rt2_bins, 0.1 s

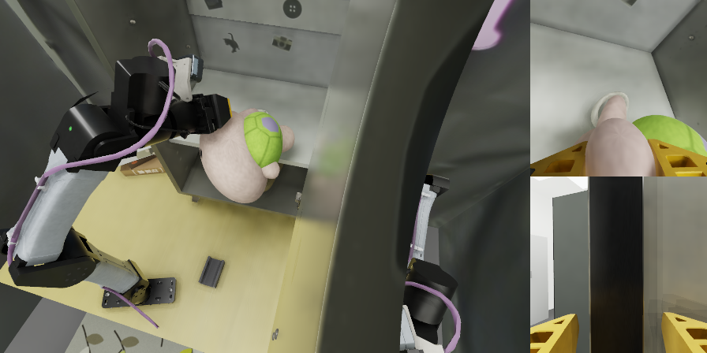R -158 -93 485, -3 91 42, 100 3 1, 49. L 258 26 467, 66 -59 -47, -40 -80 45, 31. Camera -153 -39 889, 50 -3 -86, -7 -100 0

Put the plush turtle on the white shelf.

0 128 128 128 128 128 128 119 134 126 127 128 129 132 255
